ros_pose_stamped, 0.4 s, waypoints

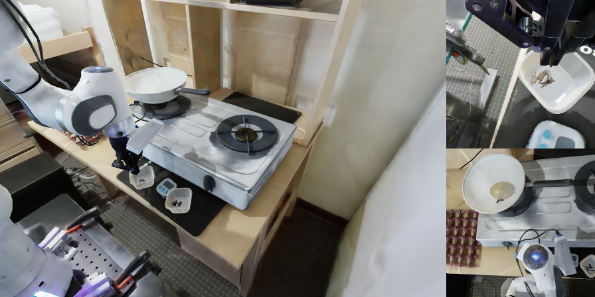R 353 84 75, -1 -1 -100, 96 27 -1, 7. Camera 101 -466 624, 61 44 -65, 58 -81 -1
pose: {position: {x: 0.3530, y: 0.0838, z: 0.0746}, orientation: {x: -0.603, y: -0.798, z: 0.006, w: 0.003}}
gripper: {position: 0.0072}

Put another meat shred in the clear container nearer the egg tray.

pose: {position: {x: 0.3625, y: 0.0824, z: 0.0728}, orientation: {x: -0.608, y: -0.794, z: 0.001, w: 0.000}}
gripper: {position: 0.0062}
